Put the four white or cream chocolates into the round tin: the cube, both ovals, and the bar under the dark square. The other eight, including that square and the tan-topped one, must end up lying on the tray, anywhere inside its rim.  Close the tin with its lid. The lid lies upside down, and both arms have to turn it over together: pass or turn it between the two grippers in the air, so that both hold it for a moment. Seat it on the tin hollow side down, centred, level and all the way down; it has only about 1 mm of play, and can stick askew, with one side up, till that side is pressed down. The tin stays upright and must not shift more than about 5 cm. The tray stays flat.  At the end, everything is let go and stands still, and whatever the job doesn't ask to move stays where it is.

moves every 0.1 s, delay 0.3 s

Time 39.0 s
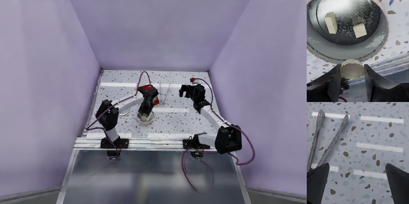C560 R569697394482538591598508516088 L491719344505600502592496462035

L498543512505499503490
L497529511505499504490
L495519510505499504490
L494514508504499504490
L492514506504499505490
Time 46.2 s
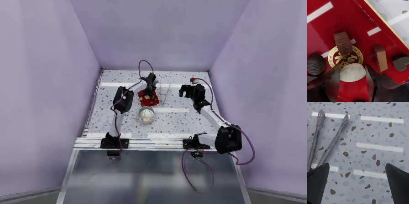C560 R569697394482538591598508516088 L496737402514595529590500456038

L502482504503500498490
L501487502
L501491501
L501495501
hold
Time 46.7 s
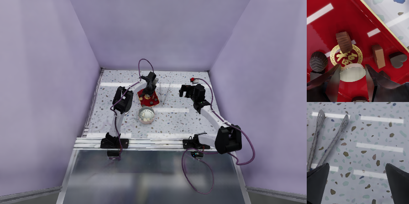C560 R569697394482538591598508516088 L496734403515594531590500456038

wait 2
L500494493501498499490
L500487486502497499490
L500475469504495498490
L502467456506493498490
L504469440506492498490
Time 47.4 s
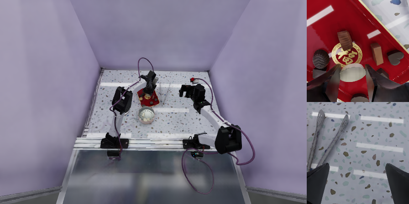C560 R569697394482538591598508516088 L496731403516593532590500456038

L509473432506493497490
L508488428504494498490
L505501428501494499490
L504518441500495500490
L503529451499495501490
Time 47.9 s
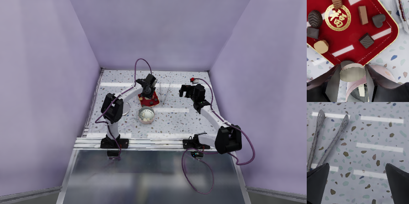C560 R569697394482538591598508516088 L495716383517590540592500461038

L503543472499495501490
L503552487500496501490
L504555498501496500490
L505556501
L506550503
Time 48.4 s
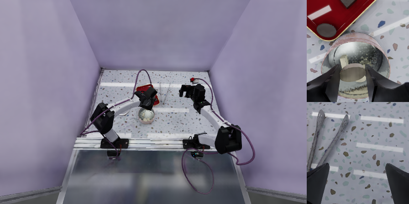C560 R569697394482538591598508516088 L495719362516590540593500463038

L505544502
L505531501
L504523500
L502520498
L500521496498499503490
